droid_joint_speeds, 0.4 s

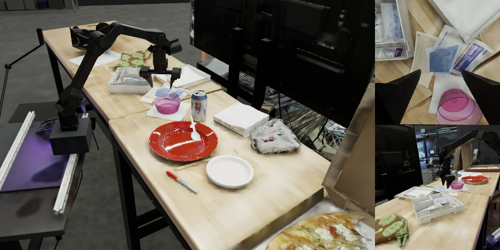R joints 25 126 105 -65 -6 -49, 395 206 61, 3 12 -99, 97 -26 0, 84. Camera 312 -1167 718, 13 83 -54, 99 -15 0

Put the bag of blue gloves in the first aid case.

[0.01, 0.04, -0.04, 0.08, 0.01, 0.02, 0.02]
